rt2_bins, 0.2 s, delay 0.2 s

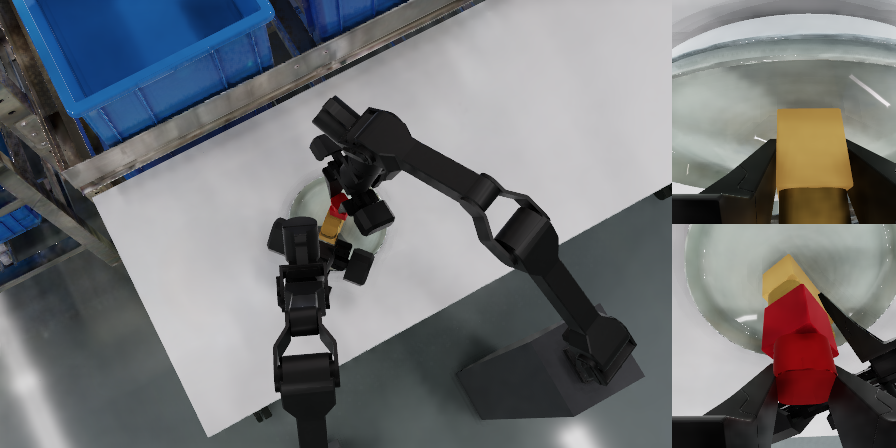R 433 -9 132, -5 37 -93, -100 -3 4, 20. L 409 20 33, 43 -50 -75, 76 64 1, 26. Camera 105 174 1475, 21 -12 -97, -47 -88 0

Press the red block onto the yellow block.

0 128 131 126 126 124 130 255 128 128 128 128 128 128 255
